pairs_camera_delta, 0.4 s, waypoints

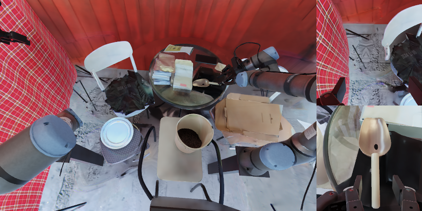R 399 -166 1022, -64 34 69, -2 -90 43, 45. L -627 -282 706, 2 -6 100, 100 5 -1, 87. Camera 946, 1 -44 -90

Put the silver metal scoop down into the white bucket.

R: position x=-27 y=+15 z=+29 rotation rx=-0.6 ry=-0.6 rz=-0.1 grip=-1
